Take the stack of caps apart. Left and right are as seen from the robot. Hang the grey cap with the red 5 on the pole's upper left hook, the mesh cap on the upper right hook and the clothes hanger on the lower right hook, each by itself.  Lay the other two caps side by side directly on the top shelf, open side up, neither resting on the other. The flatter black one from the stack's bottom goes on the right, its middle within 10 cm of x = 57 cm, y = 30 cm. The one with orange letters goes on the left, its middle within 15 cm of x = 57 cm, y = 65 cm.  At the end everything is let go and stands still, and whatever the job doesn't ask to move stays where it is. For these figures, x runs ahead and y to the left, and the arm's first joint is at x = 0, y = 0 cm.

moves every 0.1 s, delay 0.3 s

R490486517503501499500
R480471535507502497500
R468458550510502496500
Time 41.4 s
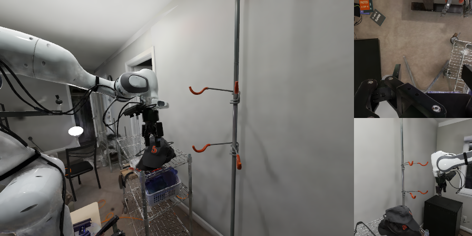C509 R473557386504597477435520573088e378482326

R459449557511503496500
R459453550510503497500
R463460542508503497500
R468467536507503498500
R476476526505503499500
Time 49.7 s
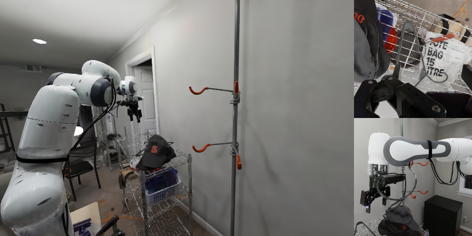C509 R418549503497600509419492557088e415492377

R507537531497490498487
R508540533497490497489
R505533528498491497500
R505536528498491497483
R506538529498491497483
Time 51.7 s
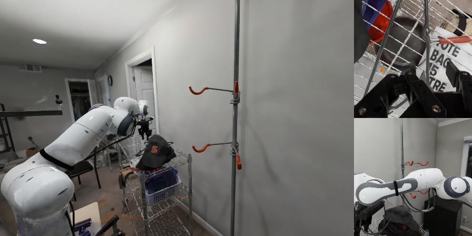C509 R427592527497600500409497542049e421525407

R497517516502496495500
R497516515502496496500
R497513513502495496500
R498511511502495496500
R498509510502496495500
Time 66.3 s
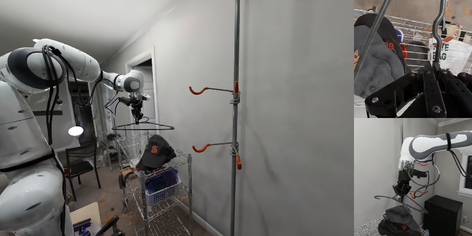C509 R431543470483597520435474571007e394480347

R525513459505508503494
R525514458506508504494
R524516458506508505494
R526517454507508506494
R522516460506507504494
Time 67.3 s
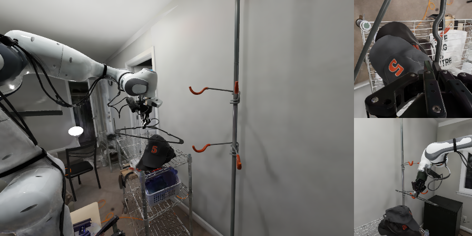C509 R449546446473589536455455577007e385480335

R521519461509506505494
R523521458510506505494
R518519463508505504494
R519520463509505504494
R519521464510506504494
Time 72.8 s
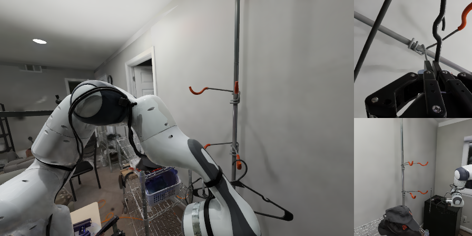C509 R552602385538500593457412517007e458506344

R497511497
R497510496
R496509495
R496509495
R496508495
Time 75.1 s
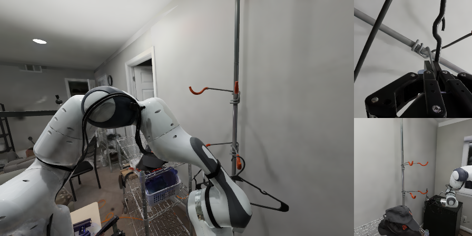C509 R558606400541501591456413521007e460509348

R511524513
R510522510
R509519509
R508518508
R507518507
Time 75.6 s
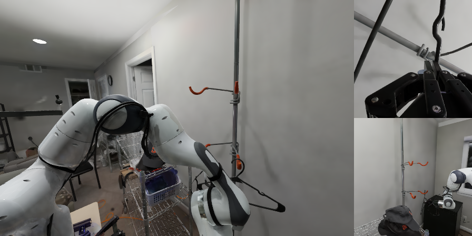C509 R560612405541501591457412520007e463514350

R506519506
R506519506
R506516505
R505513505
R505511504
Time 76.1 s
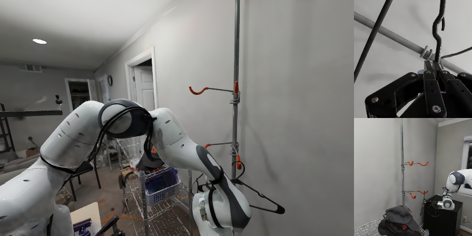C509 R561615406541502591458412520007e464516351

R505509504
R505509504
R504509504
R504509504
R502507503
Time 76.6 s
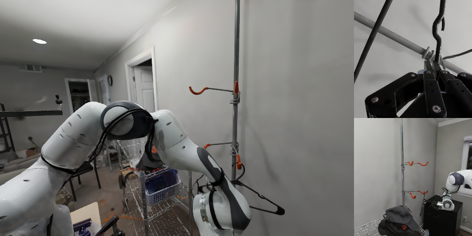C509 R561617406541502591458412521007e465518351

R502504502
hold
R500499498
R500498498
R499498498
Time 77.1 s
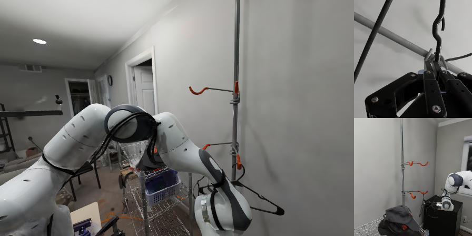C509 R562619407540502592457412521007e466520352

R498498499
R498498500
R498498500
R498498500
R498498500
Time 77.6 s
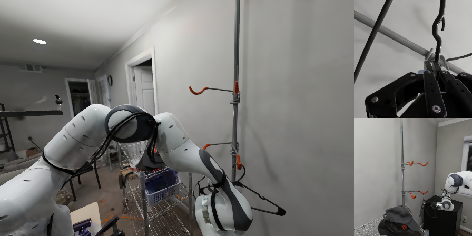C509 R563619407540502592457412521007e466520352

R498498500
R498498500500500500518
R498498500500500500518
R498498500500500500517
R498498499500500500508
R498499499
R498500499
hold
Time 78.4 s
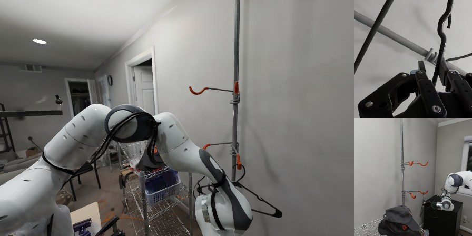C509 R563619407540502592457412521025e466520352

hold
hold
hold
hold
R495499488
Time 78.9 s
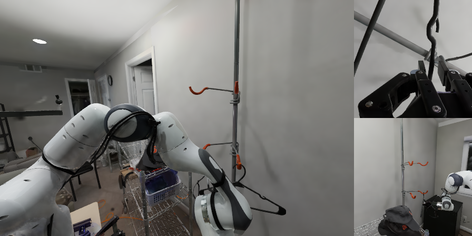C509 R562619407540503591457412521025e466519352

R490499477
R486499470
R487498476
R487497479
R488497483
R488497485
R489497486
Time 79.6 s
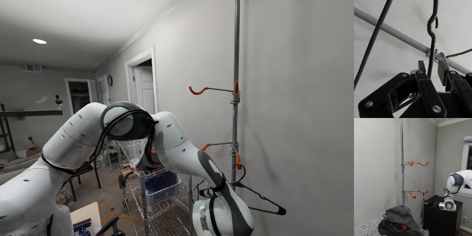C509 R560619399542503591458412522025e465518350

R491497487
R491498488
R492498489
R492498489
R492498490
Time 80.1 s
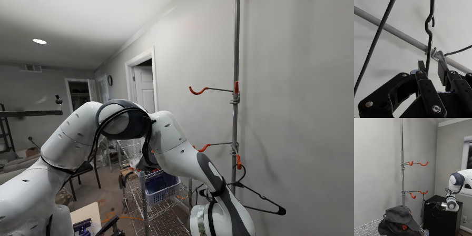C509 R558619394542503591458412522025e465517348

R493498493
R495498495
R496498498
R496498498
R496498499
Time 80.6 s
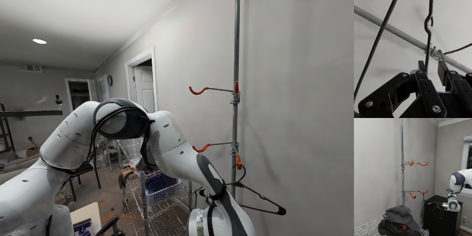C509 R556619391542503591458412522025e465516347

R496498499
R497498498
R499498499
R500499500
hold
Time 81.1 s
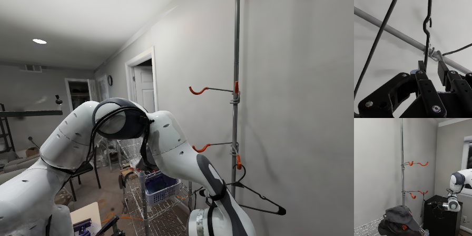C509 R555619391540503591457412522025e465516347

hold
hold
hold
hold
hold
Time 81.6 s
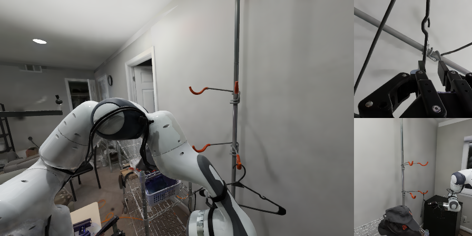C509 R555618391540502592457412521025e465516346

hold
R491492508496495506500
R481484517493490511500
R472475523489487517500
R468468527486486520500
R463465529483487521500
R459465530482487521500
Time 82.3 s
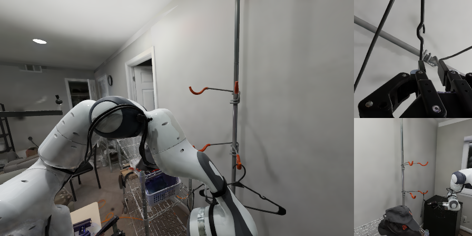C509 R551616394531508595460411520025e461512346

R456466530481489521500
R455468531480489521500
R454469532479490520500
R454470533479490519500
R458473532479492516500
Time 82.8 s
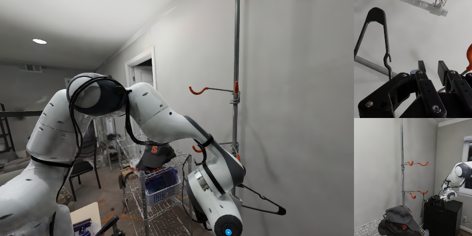C509 R537603406507532594475409533025e448498349

R462476530480494514500
R469481525483496512500
R470484525483496511500
R470485527482496511500
R475488526484497510500
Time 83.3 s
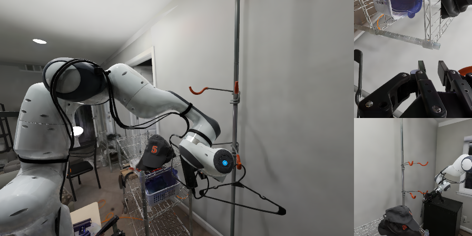C509 R522592418485554583484416551025e434489351

R477486531482497509500
R477486534481496509500
R482489531482497507500
R481490535481497507500
R480491537480497508500
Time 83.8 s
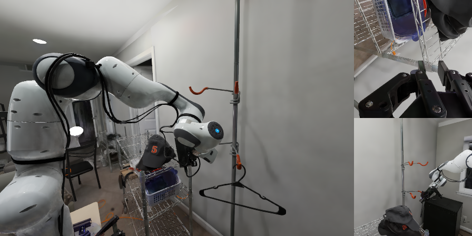C509 R511586426472567569486426566025e427486352

R484494532483498508500
R484497536481497508500
R485501539478497509500
R490505532481498508500
R492510538479498509500
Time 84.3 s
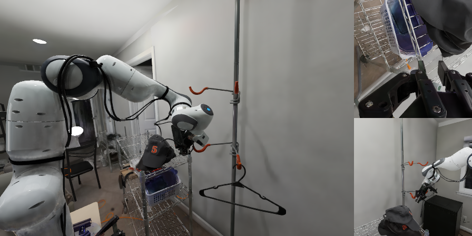C509 R502582437464578551485441579025e426487356

R493515541477498509500
R497514533481499508500
R500520538480499508500
R502525540479499509500
R503523534481500508500
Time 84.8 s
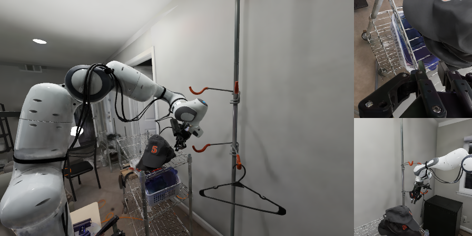C509 R497583448456585530484460590025e430492365

R505529536483500508489
R505531535484500508489
R504530533486500508492
R504524526489500506500
R503522522490500505487
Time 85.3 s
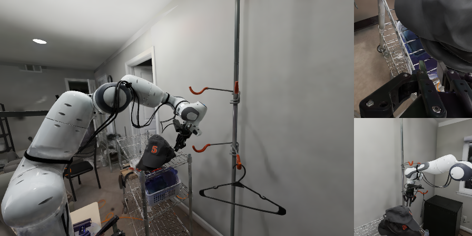C509 R496590458448584513485475596014e439504377

R501519518492501505487
R499517517492501505490
R498516515493501504500
R498515514494501504500
R498514513495501504500
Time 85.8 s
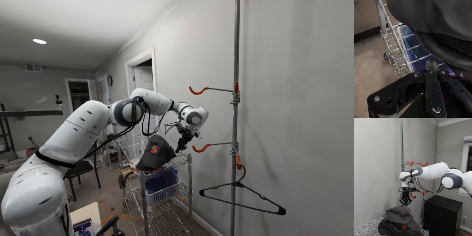C509 R497596463443582506485483597001e446516385

R497513512495501504500
R496513512495501504500
R496511512495501504500
R495509511496501503500
R495507509497501502500
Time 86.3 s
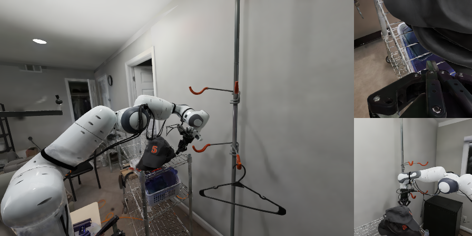C509 R498600466440580502485486598000e450524388

R495506508497501502500
R494504507497502502500
R494504507497502502500
R495504507
R496502506
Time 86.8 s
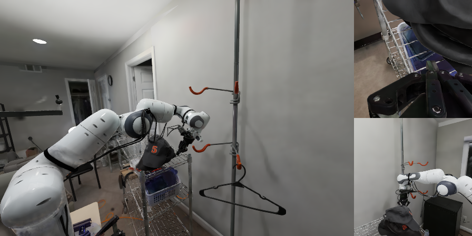C509 R498602467439579501485487598000e452529389

R498501504
R498499503
R498498502
R498498501
R499498500
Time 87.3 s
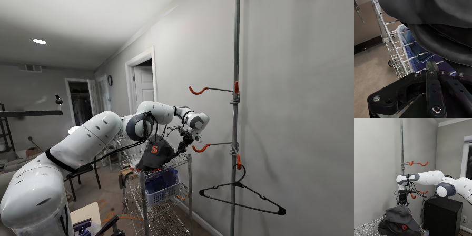C509 R497603468438579500486490599000e452532390

R499499499
hold
hold
hold
hold
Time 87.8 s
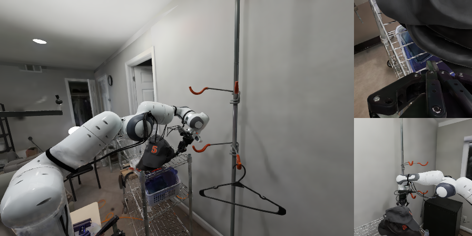C509 R496603469438578500487489598000e452532390

hold
hold
hold
hold
hold
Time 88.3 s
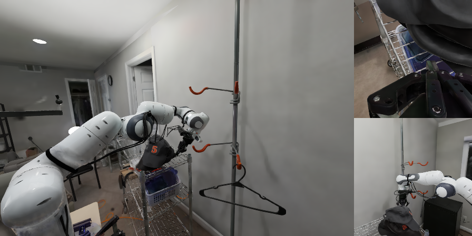C509 R497603469438579500487489599000e452532390

hold
hold
hold
hold
hold
R501501501
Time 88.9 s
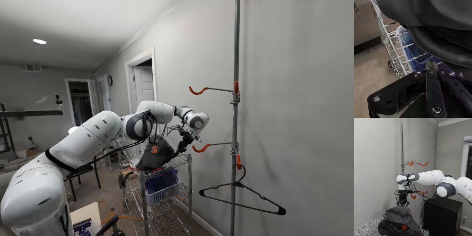C509 R496602468438578500487490599000e452531390

R491509501
R482518501
R473520502
R467518502
R465510501
R465504500
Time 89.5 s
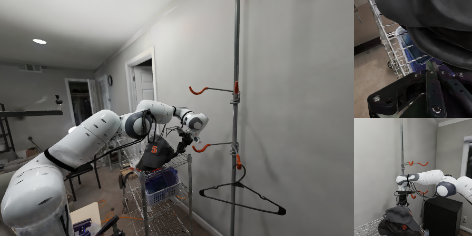C509 R493606469438578500487490599000e450528390

R466500497501502499500
R466498495501503499500
R464498493501505500500
R458500492501506501500
R455502491500506501500
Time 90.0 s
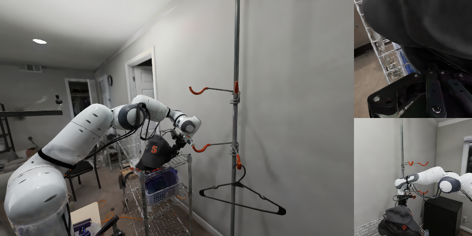C509 R483609470439579500487490599000e443519390

R452503491499507501500
R450504490498507502500
R448505490498508502500
R500500500500500500500
R500500500
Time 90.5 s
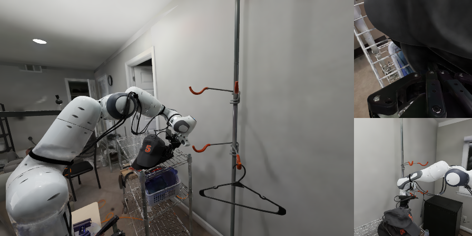C509 R473607468440580508495487599000e436507385

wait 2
R501497502
R501494502
R491499502498498501500
R480503501497498503500
R471504499497500503500
R463503498497503502500
R455503496497506502500
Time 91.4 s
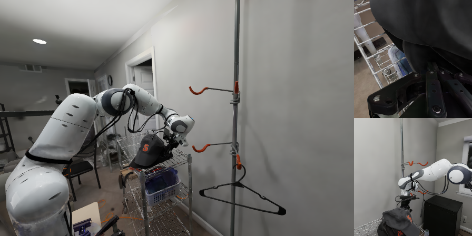C509 R472607467440580508497487599000e434504383

R450503495497508502500
R448504495498508502500
R450505494498507502500
R456505495498507502500
R464505497498505502500
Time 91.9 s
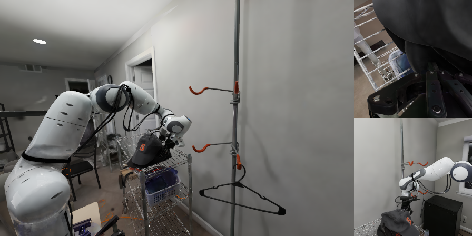C509 R464606465440580511503488599001e430499380

R468505498498504502500
R471505500498504502500
R473505501498504502500
R472506502498503502500
R473505502498503501500
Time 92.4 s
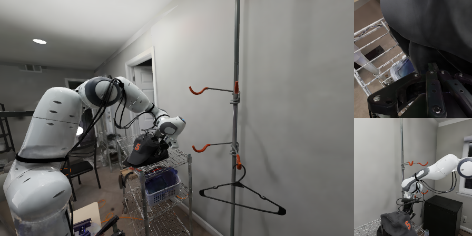C509 R456606463441579515509488599000e425494376

R473506502498503501500
R474506503498503501500
R477506503
R479506504
R481506504
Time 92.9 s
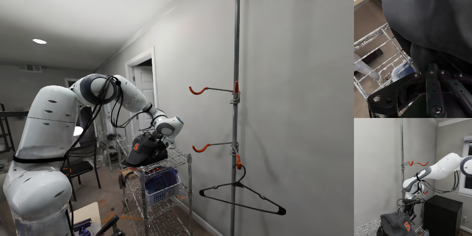C509 R453606462442579517513488598001e423492374

R482506505
R483506505
R483506505
R483506505
R483506505
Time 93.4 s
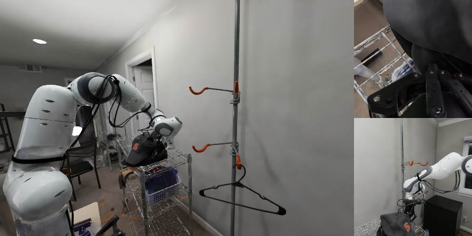C509 R452606462442579518514488598001e422491372

R491499497
R499493489
R505476483
R513457481
R520441479
R522431478
R517448485
R511468492
R506487497497499499500
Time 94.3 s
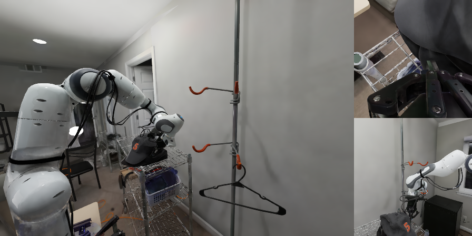C509 R455594456440578518514488598001e420488367

R503499500496499500500
R504502500496499500500
R504502500496499499500
R505501502497499499500
R504499503
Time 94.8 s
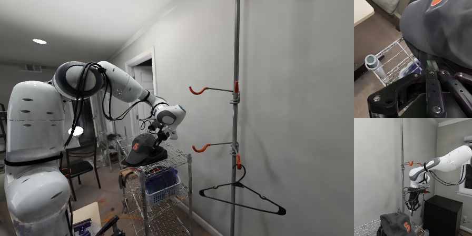C509 R456586453440578519514487598001e419486362

R504498503
R503499502
hold
hold
hold
